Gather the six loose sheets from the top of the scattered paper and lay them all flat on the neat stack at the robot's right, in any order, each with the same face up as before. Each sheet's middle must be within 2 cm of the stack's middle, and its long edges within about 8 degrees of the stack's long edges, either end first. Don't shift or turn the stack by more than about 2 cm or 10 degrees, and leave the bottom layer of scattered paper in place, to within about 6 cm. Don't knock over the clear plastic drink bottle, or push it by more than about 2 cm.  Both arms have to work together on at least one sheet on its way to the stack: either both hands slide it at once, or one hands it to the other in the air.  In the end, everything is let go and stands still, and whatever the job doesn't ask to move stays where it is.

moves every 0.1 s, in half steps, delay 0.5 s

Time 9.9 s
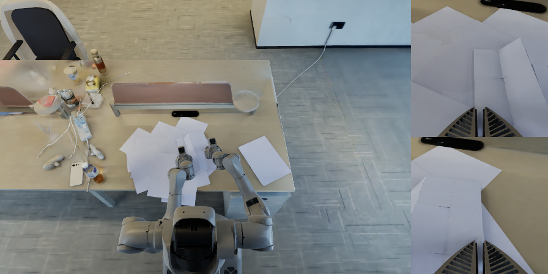C558 R511836444482574565597500526007e556787320 L468836429482574564596500527008e449792304

R500496504 L494502499
L496500500
L496500500
hold
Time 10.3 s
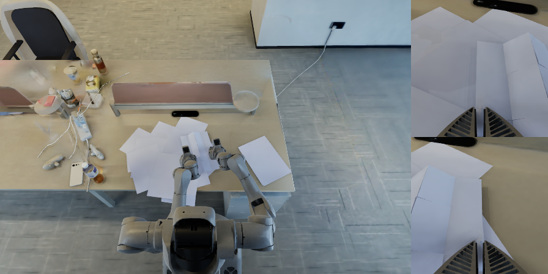C558 R514836443482574565596500526007e561787320 L471835429482574565596499527023e453791304

R532484494500498500494 L497468501
R564468488500496500494 L498436499
R586462483498494499494 L483420485506504499500
R587468477498494499494e597472492 L463422468510506499500
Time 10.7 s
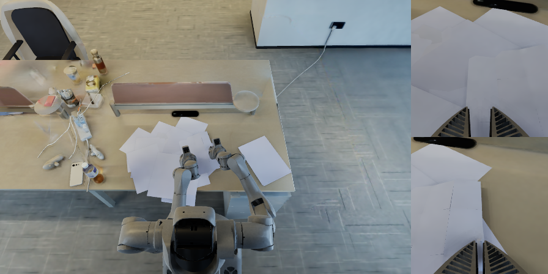C558 R514836443482574565596500526007e562787320 L470835429482574565596500527026e453791304

R595472476499494497494e614462483 L431444441511508502500e436524437
R612474482500496496494 L419460426512510503500
R619482479501494498494 L398468418512510507500
R619492475501492498494e614438448 L401468417512512507500
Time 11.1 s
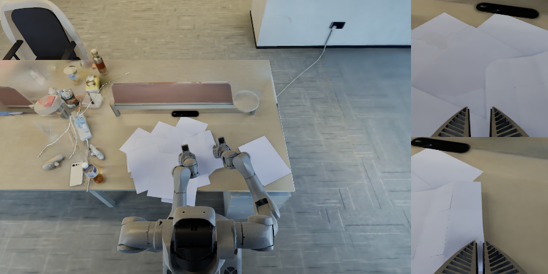C558 R521831443481574565596501528007e568785320 L469828428481574565596501527026e454791304

R631502471499492497494e612426440 L403466417510512506500
R640504471499494494494 L408466417513512506500
R643512471499494494494 L414466419514514504500
R638516468498492496494 L416468415512514503500e367384328
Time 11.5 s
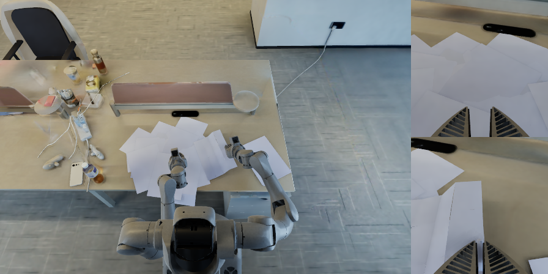C558 R539825439478574564595501532007e587778316 L456816418486567573598498521026e442794292

R639516466498492496494 L423472412512514503500e393344316
R637518465497494498494 L426476410512514503500
R630526472497494498494e511486471 L426480407509514501500
R625532481497494498494e496508491 L422482405507512500500
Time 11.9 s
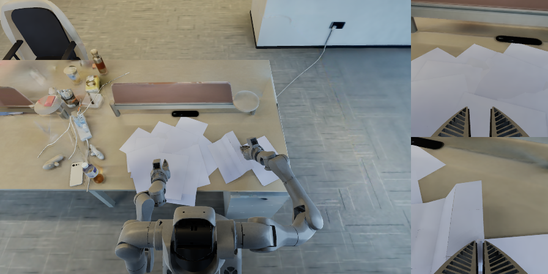C558 R566823435474573563593501538007e608764305 L433807401490558581599499513026e414784264

R599540500 L452498437503506499500
R590542518 L481512470
R581530541 L499504494e488482500
R574526548 Le486484503
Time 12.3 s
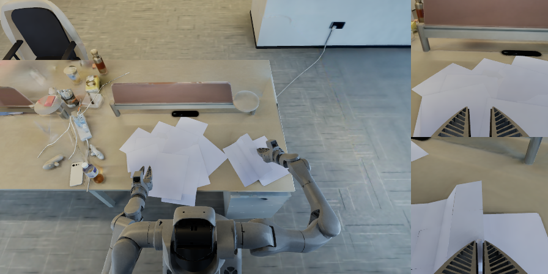C558 R589823431471573562591500542007e616754297 L418799388496549587600500505026e399760236

R554514543
R534504535
R514500518
R502498508
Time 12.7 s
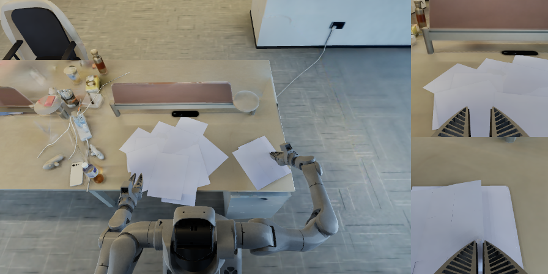C558 R612835430470575559590501544007e613757301 L410798379499547588600500501026e401740221

R497500501500498500521
R497500501500498500521
R497502501500500500518
hold
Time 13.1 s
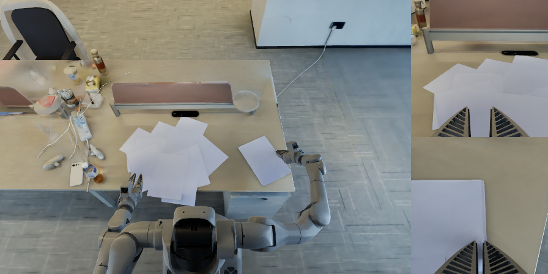C558 R620838436471574560590501543007e610760309 L410798379499547588600500501026e400738221

hold
hold
hold
hold
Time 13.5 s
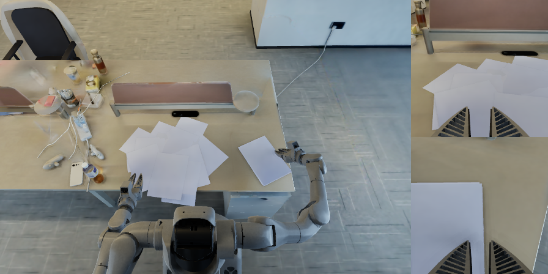C558 R620837437470574560590500544024e610760309 L410798379499547588600500501026e400738221

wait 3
R498470499
R494440499
R449444487501504498500
R407466475502510501500
R372502452497510501500e499524429
R368516447496510500500e479548442
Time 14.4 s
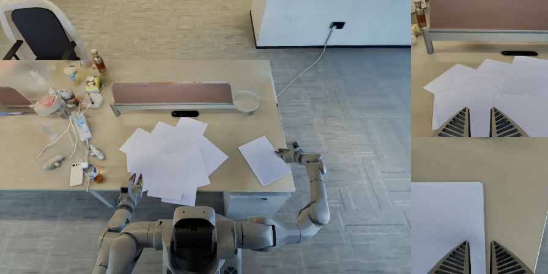C558 R619836436470574560590501544026e611759308 L410798379499547588600500501026e400738221

R354518447495510504500
R356508455499512506500
R359496462501512506500
R360492465502512504500
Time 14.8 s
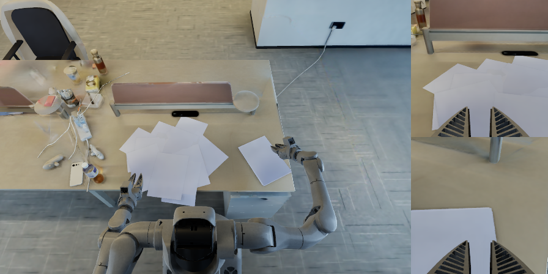C558 R609823437474571565592498538026e613757301 L410798379499547588600500501026e400738221

R359490469502512504500
R355486472504510505500
R355484472504510505500e414558503
R355486472504512505500e417546501
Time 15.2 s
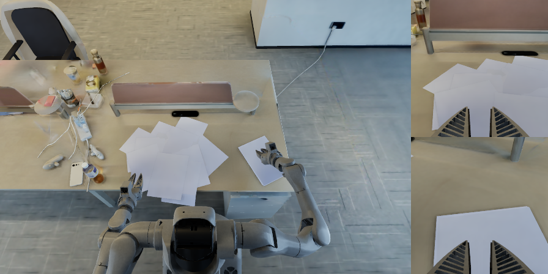C558 R580824428481572567596499528026e604771293 L410798379499547588600500501026e400738221

R368486475507514504500
R365486475507514504500
R365490471506514506500
R367490472506514506500
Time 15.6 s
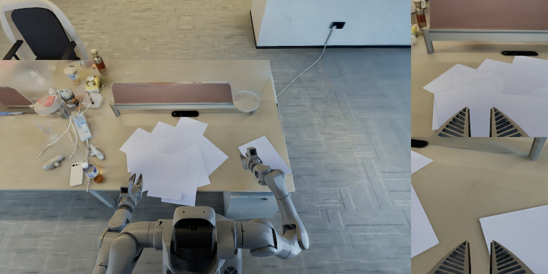C558 R554824421487571569598499519026e587785293 L410798379499547588600500501026e400738221

R352504458500512507500
R355506457501512506500e354480431
R364510458501512506500
R364514458501512506500
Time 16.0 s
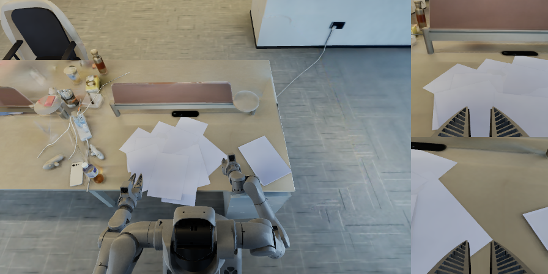C558 R533823416494569573599498511026e568792290 L410798379499547588600500501026e400738221

R373514459502514504500e404454438
R368514458502514504500
R363516455501514506500
R368514458501514503500e404424462
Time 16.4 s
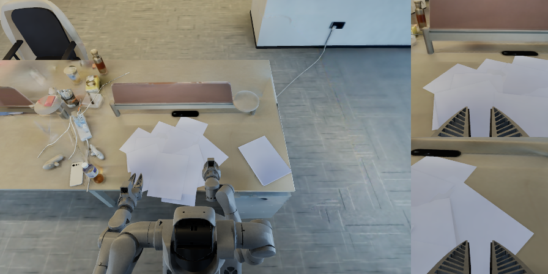C558 R507823409500566575600498501026e535792279 L410798379499547588600500501026e400738221

R416510472498508503500e437448477
R459506486
R494500499
R496502500
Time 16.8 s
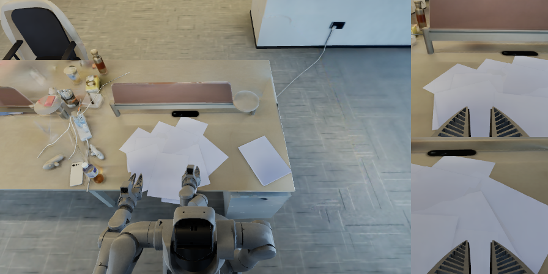C558 R479825400508564577600499490026e517783267 L410798379499547588600500501026e400738221

R496502500
R496502500
hold
hold
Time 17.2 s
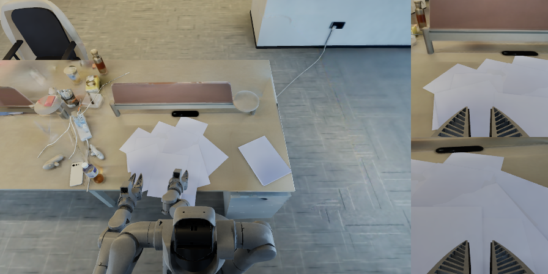C558 R469826397510564576599500487026e508776264 L410798379499547588600500501026e400738221

hold
hold
R505524519
R509550539
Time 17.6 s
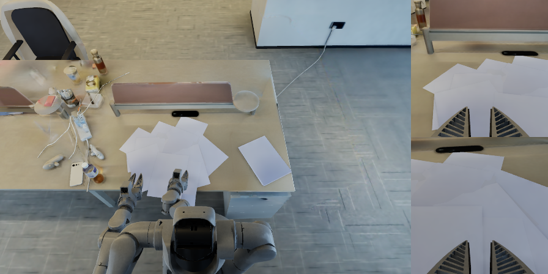C558 R469826397510564576599500487026e508776264 L410798379499547588600500501026e400738221

R509554539
R505546529e499504513
R503536514e498498503
R502528504
R503518499
R504508500
R503502502501500498474
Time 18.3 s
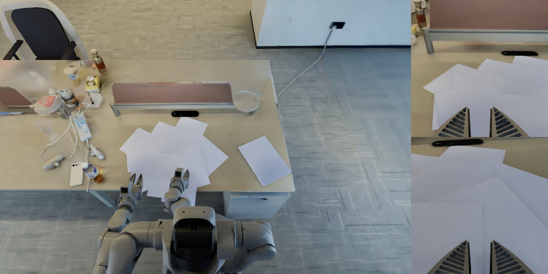C558 R470836403510565576599500487026e508778268 L410798379499547588600500501026e400738221

R503502502501500498474
R504500500501500498490
R502500501501500498493
R502480501500500500493
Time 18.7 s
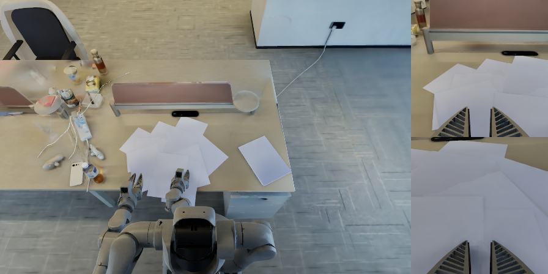C558 R470840403510565576599501487026e508778269 L410798379499547588600500501026e400738221

R500460500500500500493
R500466500
R499488497
R499498497
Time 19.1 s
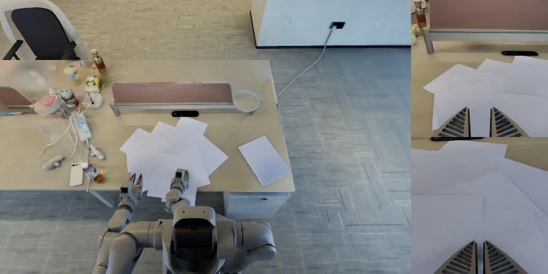C558 R470840403510564576599500487008e508778269 L410798379499547588600500501026e400738221

hold
hold
hold
hold
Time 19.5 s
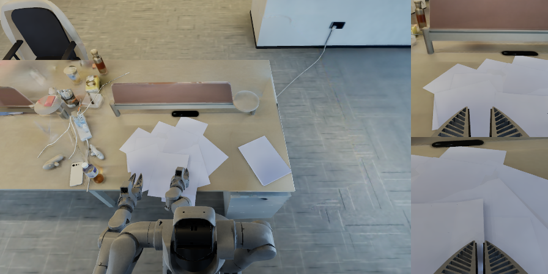C558 R470835404510564576599500487008e507777269 L410798379499547588600500501026e400738221

hold
hold
R530484516500496500493
R561470535500492500493
